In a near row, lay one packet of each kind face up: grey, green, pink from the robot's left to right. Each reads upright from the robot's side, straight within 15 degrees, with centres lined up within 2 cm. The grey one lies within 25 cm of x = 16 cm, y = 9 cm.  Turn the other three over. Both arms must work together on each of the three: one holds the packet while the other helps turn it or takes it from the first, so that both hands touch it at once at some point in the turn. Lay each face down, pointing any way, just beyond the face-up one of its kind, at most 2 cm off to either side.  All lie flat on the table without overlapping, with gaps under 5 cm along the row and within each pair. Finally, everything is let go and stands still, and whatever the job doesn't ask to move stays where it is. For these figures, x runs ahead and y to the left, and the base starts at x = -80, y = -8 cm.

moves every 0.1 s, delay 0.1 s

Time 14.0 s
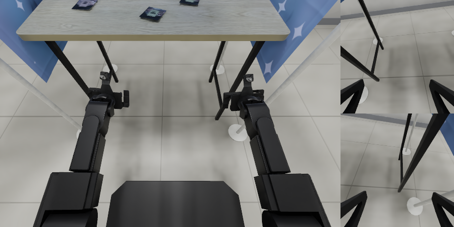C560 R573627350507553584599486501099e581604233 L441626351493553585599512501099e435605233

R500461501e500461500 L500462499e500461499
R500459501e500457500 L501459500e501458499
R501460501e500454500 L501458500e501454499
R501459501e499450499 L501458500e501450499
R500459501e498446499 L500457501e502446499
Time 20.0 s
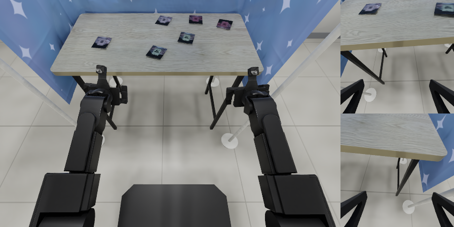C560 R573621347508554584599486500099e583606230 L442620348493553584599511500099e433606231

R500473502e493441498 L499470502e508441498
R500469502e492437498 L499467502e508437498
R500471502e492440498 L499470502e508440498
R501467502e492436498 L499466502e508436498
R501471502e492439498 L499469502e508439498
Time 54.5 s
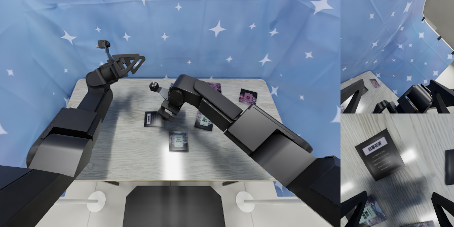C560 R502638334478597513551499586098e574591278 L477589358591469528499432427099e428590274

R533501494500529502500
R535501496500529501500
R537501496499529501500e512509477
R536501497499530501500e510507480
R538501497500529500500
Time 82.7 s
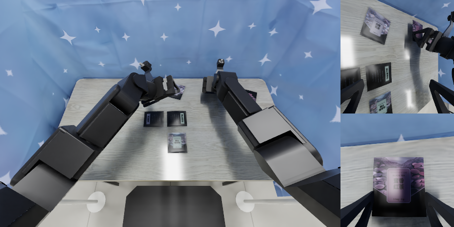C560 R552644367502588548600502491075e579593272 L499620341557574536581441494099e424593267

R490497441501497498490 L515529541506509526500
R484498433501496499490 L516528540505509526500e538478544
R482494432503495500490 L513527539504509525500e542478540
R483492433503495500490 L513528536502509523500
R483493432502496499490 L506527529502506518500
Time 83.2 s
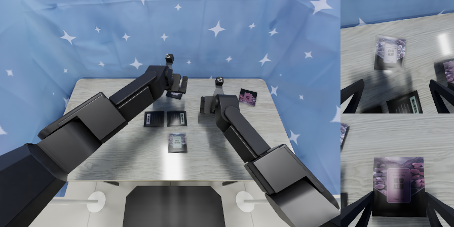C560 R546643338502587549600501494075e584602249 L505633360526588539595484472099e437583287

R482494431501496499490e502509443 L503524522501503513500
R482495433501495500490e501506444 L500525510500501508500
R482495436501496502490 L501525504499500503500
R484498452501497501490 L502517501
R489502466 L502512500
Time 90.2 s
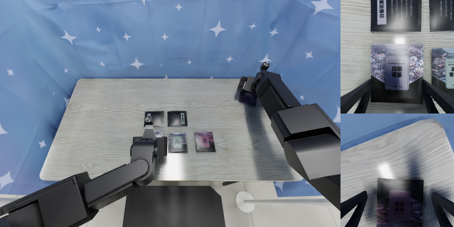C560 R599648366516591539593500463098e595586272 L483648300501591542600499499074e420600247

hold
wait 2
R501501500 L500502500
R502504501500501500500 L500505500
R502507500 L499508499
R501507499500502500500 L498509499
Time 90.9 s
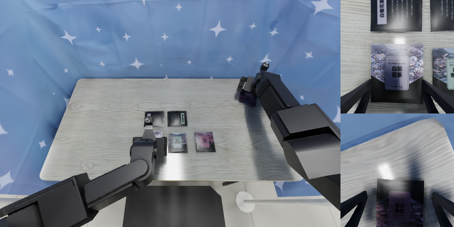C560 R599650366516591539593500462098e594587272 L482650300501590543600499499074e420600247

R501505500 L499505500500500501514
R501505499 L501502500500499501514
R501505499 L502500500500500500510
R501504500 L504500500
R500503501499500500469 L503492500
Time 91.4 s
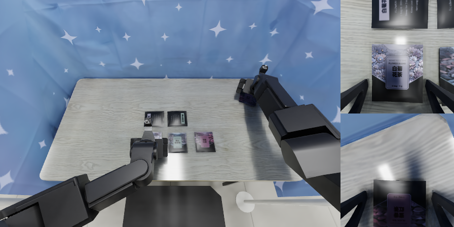C560 R599652366516590539592500461098e593587273 L482651300500590543600500500087e419600246

R500503501499500500469 L503483500
R499503500500500500482 L504467504501501497500
R498504498499499500493 L507454507502503495500
R499504497499499500493 L504455523504504488513
R500504497499500500494 L504466529503505481513
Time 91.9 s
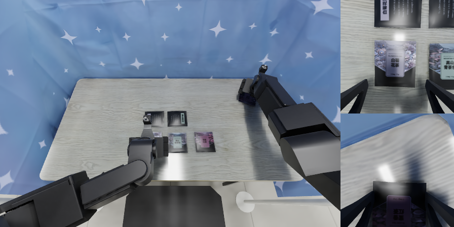C560 R599652367516590540592500461074e593586274 L485642300509592538600491497092e417598248

R500504497499500500504 L496471533503502478507
R500504497 L494474532501503475500
R500496497 L491482524501502482500
R500489497 L489488520501500489500e492497489
R498473499500499501500 L494496510500500494500e498499493
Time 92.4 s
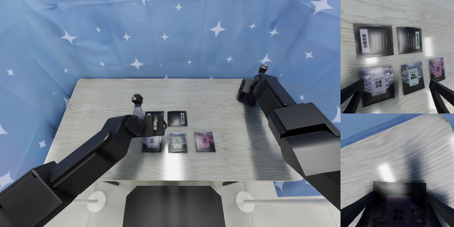C560 R599652367516591539592501461074e593586274 L486631312543582537590457490099e409595245

R498461500501498502500 L494502504
R495464498503495509500 L501501501499500498500
R491472495504493515500 L506497504499501495500
R486478490503492520500 L515493514500502488500
R479480489503490524500 L526489522500503482500
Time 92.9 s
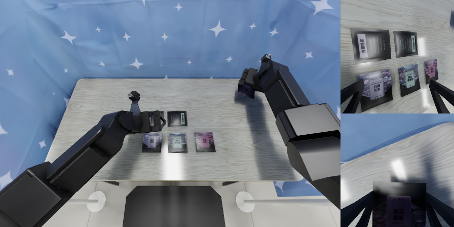C560 R587637366486590540592526472074e597587269 L488630315554576535583446489099e411596244

R480478491505491523500 L533486531500503478500
R481478491506492523500 L536482537502503474500
R479481489507492524500 L535480543503502474500
R478483489506493524500 L535484541502503475500
R475485489506493525500 L537486540502503475500
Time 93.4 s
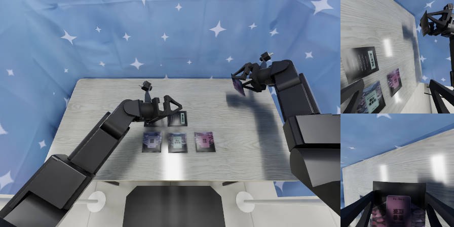C560 R573625363444570544575565492074e597590264 L506622325584546530552417482099e421600248

R468486491508493526500 L538486540502503474500
R467492489507494526500 L537488539502503475500
R468494487506495526500 L536491538502502477500
R468493488507497527500 L531494531500501483500
R467491489508497527500e481509496 L528498524499501489500
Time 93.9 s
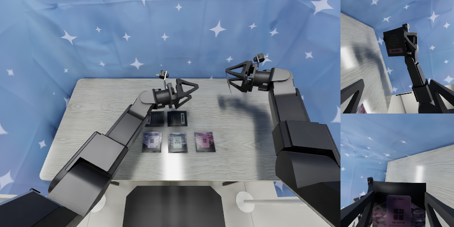C560 R557613360414526544535592515074e590595261 L525614340597500524507404473099e440601262

R470495489506498523500e484506498 L524497514500500494500
R474502489504498517500 L524498510
R482503491502499512500 L518495505
R487506495499499506500 L514493505
R499504496e505498499 L508491506
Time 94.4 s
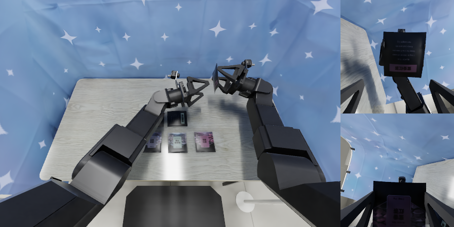C560 R543608357410489541501596528074e581599262 L535615344596492525499403475099e451600268

R504504497e509497498 L506491505
R502507495499498497500 L505491504
R507506496 L505491504
R507506497 L505491504
R506504497 L505491504
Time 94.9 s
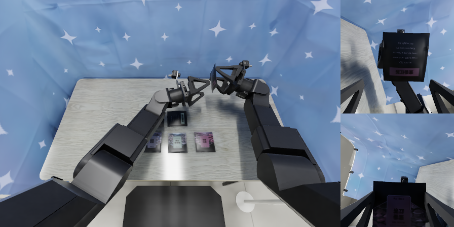C560 R542608357410487541498596528074e581599262 L536615344596493525499403475099e452599269

R505504498 L504493503
R502503498 L502497501
R500502498
hold
hold
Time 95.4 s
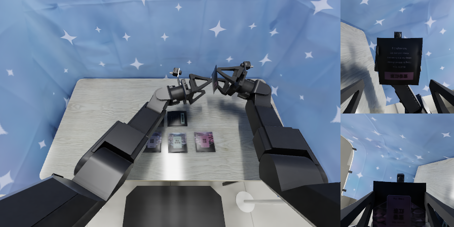C560 R543609356410488541500596527074e582598262 L537613345597492525499403474099e452599270

hold
R500498501
R500498501
R500498501
R500498501
R500498501
R500498501
R500498501 L505498498
L509497497
L519495497
L526495497
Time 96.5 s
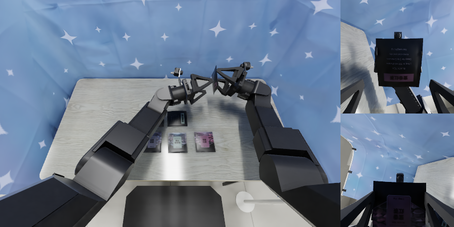C560 R543609356410488541500596527074e582599261 L540613345597493525500404473099e454598270

L523496498
L515498499e505494509
L505501501e498495507
hold
L495502502
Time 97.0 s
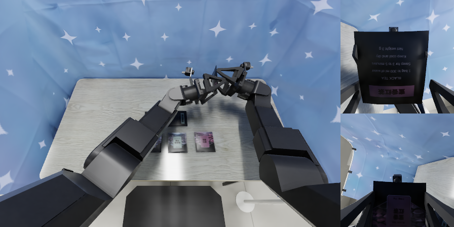C560 R543609356410488541500596527074e582599261 L549611344597492523498404473099e458597273

L495501501
L495501501
L496501501
L496501501500500500469
L497500501500500500469
L498501501499499501482
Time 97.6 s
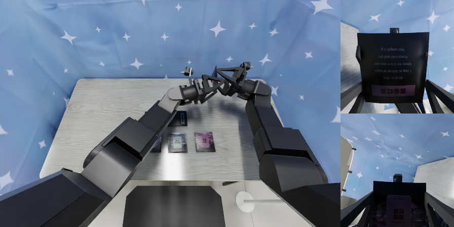C560 R543609356409488541500596528074e582599261 L548613344597493524499403474075e458597273

L499497501500500500493
L499496500501500499494
L499497500501500500495
L499498500500500500505
L499498500
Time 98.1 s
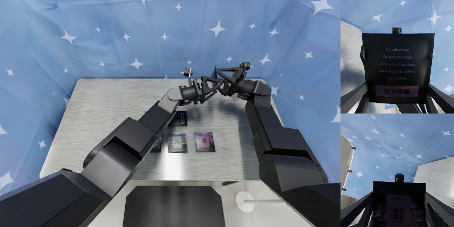C560 R543609356409488541500596527074e582599261 L548613344597493524499403474073e457597273

L499498499
L500498499
L500497500
L500497501
L500498500
L500498500
L500498500
R501499500500501500526 L500497500
R501499500500501500526 L500498500
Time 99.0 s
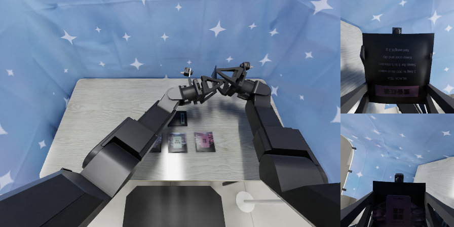C560 R543609356410488541499596527078e582598261 L547612344597493524500403474073e457597273

R504498500500500500516
R507499499e512494501 L502503500
R521498500e521490503 L501505499500500502500e496496505
R531503497500499497500 L501504498502500503500e493495506
R525503500 L498511494507503511500
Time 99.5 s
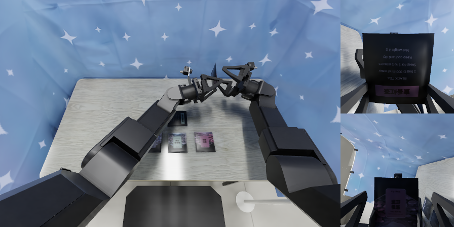C560 R549610356410488542499596527098e586597261 L547612344596492525499404473073e456597273

R513499503 L494510496513502516500
R502495504 L493507496517504520500
R500495503e510492505 L494505494519506522500
R500495503e512491505 L494504494520507522500
R498501499500497497500 L494504493520509521500
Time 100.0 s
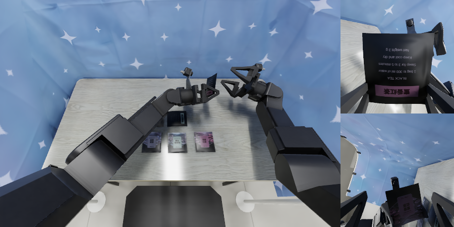C560 R555610356410488542499596527098e591595262 L543621341595523521531421447073e447594276

R497498501 L494506493518511522500
R495497502 L494508494517511522500
R497496502 L494507494517513522500
R497498501 L494509492515514523500
R497499499e506495501 L494509494514515523500
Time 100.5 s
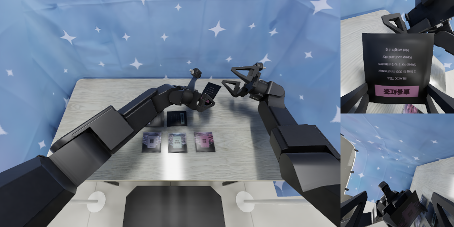C560 R556610356410488542500596527098e593593263 L539628338585551515543453423073e441589281

Re507495501 L494509494513516522500
R500501498 L494510495512517523500
R506497501 L493511493510518523500
R505497501 L493511494509519523500
R502498501 L494513495507519523500
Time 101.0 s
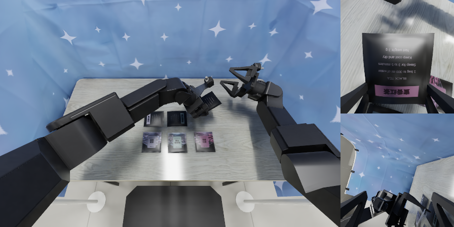C560 R554610356410488541499596527098e594593263 L534636333557582506527488404073e442580291

L494514497505518523500
L497515496504518523500
L498515498503514518500e527488512
L498515500502509513500e524492507
L498519501500504507500
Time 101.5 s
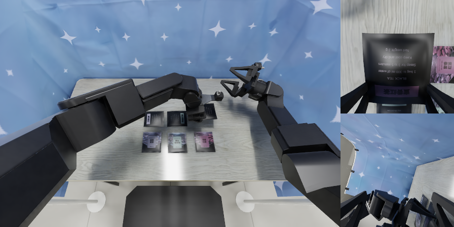C560 R554610356410488541500596527098e594592264 L531643330530595500502499400073e450573298

L498520503500502505500
L498514504500500503500
L499508504
L500503503
L501502502
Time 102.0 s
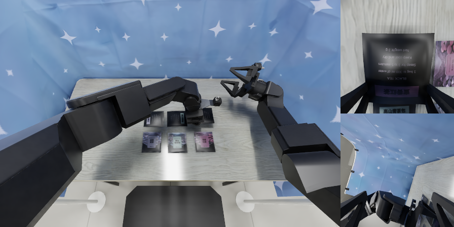C560 R554610356410488541499596527098e594592264 L530649331527596499501499400073e454573298

L502500501
L502500501
L502499501
L502499501
L502499502
L500499503
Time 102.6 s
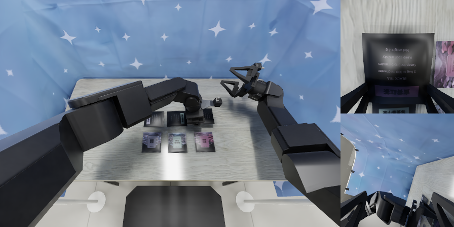C560 R555610356410488541499596527098e594592264 L531649330527596499500499400073e455573298

L499499502
hold
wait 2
L500502500
L500504500
L500506499
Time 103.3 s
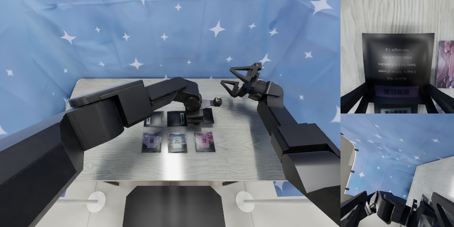C560 R554610356410488541499596527098e594592264 L530650331526597500500500400073e455572299

L500507499
L500505499500499501515
L500502498499499501515
L501501497499500500510
L501501498
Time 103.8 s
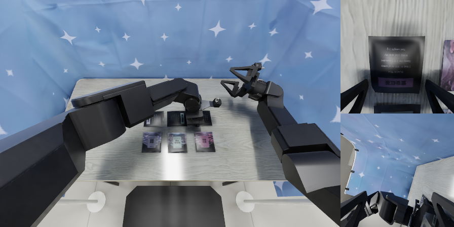C560 R555610356410488541499596527098e594592264 L530652332525597500500500400087e456572299

L501492497
L501484497
L500469498500501497500
L494458501501500496500
L471467506502499496513
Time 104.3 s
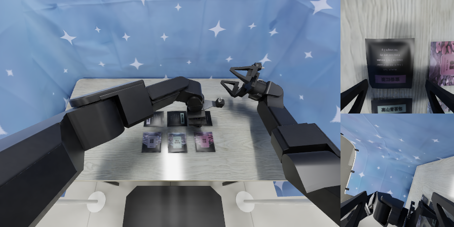C560 R555610356410488541499596527098e594592264 L530644329523597498499498400087e451572298

L457479505502500495513
L438491502500499496507
L431495500500499496500
L428495499500499496500
L430496496499499497500
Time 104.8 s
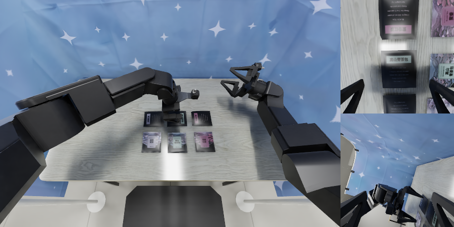C560 R555610356410488541499596527098e594592264 L501639333529596500499501400099e426568295

L430498496499499497500
L430499495500499496500e451492472
L433500496e457493473
L440500494499498497500
L460500495
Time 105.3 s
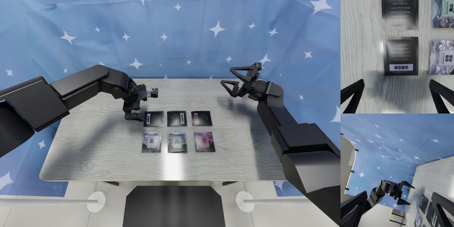C560 R554610356410488541499596527098e594592264 L469638332534594500498501400099e405563286

L473500498
L487500498
L492500498
L493500499
L493500499
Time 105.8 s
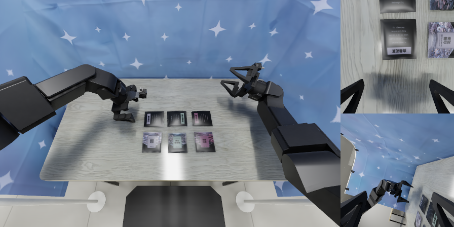C560 R554610356410488541499596527098e594592264 L464638332534594500498501400099e401561284

L493500498
L493500499
L495501497
L498502497
L499501497
hold
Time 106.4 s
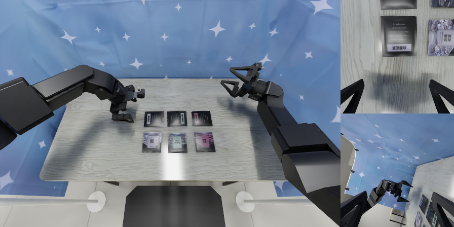C560 R554610356410488541499596527098e594592264 L463638332534594500499500400099e400561283

hold
hold
hold
hold
hold
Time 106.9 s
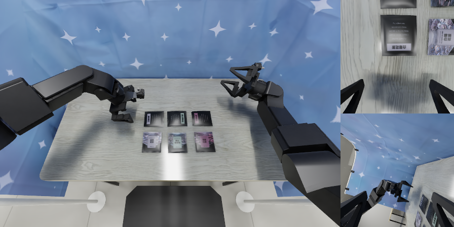C560 R554610356410488541499596527098e594592264 L462638332534594500500500400099e400561283

hold
hold
hold
hold
hold
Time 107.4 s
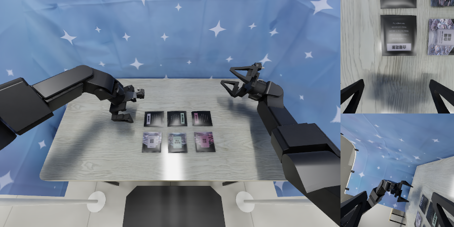C560 R554610356410488541499596527098e594592264 L462638332534594500500500400099e400561283

hold
hold
hold
hold
hold
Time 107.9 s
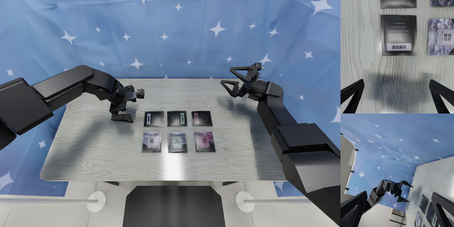C560 R554610356410488541499596527098e594592264 L462638332534594500500500400099e400561283

done
